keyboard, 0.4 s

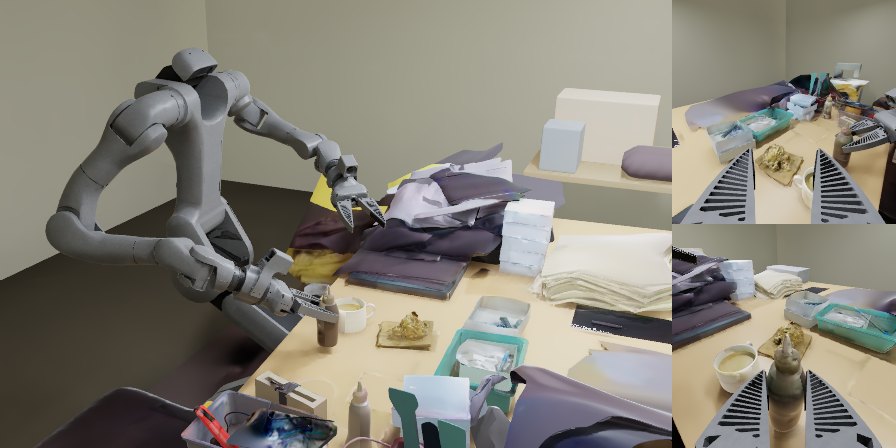R -18 789 1554, 83 48 29, 32 1 -95, 50. L 82 662 1806, 33 33 -89, -94 0 -34, 80. Camera 892, 0 34 94, 100 0 0

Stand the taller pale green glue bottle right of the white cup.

R> f13 z34
